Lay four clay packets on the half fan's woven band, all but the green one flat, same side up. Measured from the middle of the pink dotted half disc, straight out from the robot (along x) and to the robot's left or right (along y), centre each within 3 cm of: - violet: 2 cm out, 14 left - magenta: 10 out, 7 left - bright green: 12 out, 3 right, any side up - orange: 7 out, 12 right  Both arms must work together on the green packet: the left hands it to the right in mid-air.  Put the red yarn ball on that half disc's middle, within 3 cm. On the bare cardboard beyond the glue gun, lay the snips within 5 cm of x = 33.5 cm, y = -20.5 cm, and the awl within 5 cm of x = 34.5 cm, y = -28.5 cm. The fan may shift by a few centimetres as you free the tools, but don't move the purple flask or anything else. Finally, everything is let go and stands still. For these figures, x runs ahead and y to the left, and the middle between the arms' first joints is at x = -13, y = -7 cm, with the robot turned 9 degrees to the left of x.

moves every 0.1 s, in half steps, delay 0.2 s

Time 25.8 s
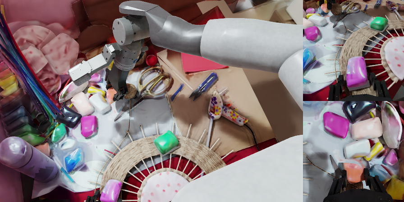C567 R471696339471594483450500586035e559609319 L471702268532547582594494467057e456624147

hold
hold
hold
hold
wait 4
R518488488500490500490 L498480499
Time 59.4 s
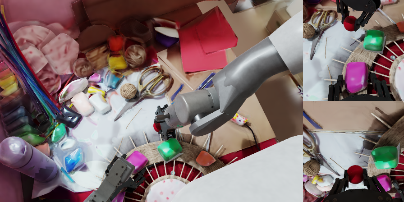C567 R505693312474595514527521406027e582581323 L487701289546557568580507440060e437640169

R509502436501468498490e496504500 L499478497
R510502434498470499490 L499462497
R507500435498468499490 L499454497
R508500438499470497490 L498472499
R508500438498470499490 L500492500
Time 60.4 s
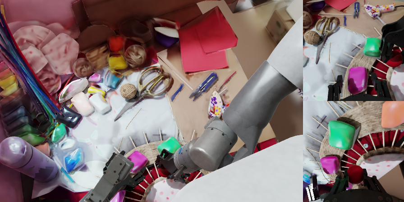C567 R508692279470595497575521437027e574578322 L487693289546557568580507440061e436638168

R507510470501484498490
R506514468500482500490
R508512473498488499490e492518503
R505518483499492497490e498526505
R501522487498494499490
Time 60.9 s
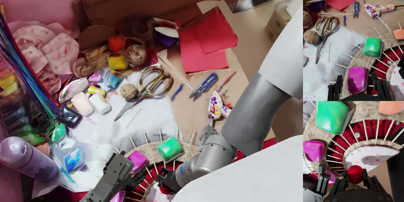C567 R509694271471596493584521450027e569579321 L487693289546557568580506440061e436638168

R502520490
R505518493499496497490
R502516496
R501516498e503522503
R502518496e505526504
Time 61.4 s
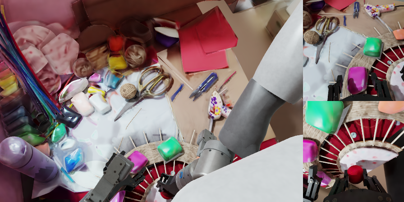C567 R509698270472596491586521453027e568583322 L487693289546557568580506440061e436638168

R502514496
R500506500500500500522
R502502501500500500522
R502502501500500500516
R500504500
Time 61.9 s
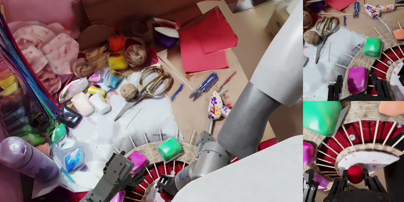C567 R509700269472596491586520453045e568586322 L487693289546557568580506440061e436638168

R501502498
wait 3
R503480499
R504460500
R502440505
R502430505
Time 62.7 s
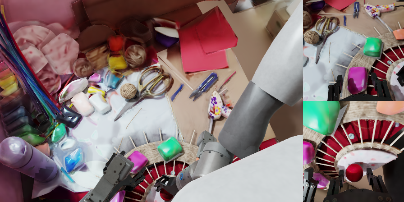C567 R510698269473596491586520453048e569585322 L487693289546557568580506440061e436638168

R500456504
R498484504
hold
hold
hold
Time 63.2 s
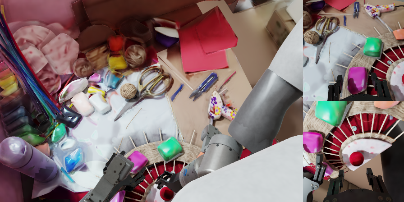C567 R510688270472596491586521453048e573577321 L487693289546557568580506440061e436638168

hold
hold
hold
hold
hold
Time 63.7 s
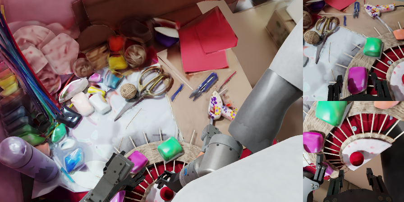C567 R510688270472596491586520453048e573577321 L487693289546557568580506440061e436638168

hold
hold
hold
hold
hold
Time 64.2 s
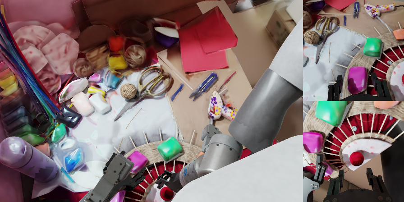C567 R510688270472596491586520453048e573577321 L487693289546557568580506440061e436638168

done
